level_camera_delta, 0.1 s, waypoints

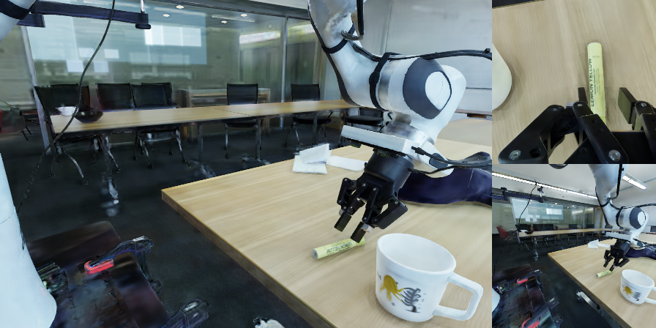R 199 282 492, -53 81 -24, -43 0 91, 40. Camera 322, 0 29 96, 100 -1 0

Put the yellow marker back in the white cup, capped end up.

R503511500500500499501
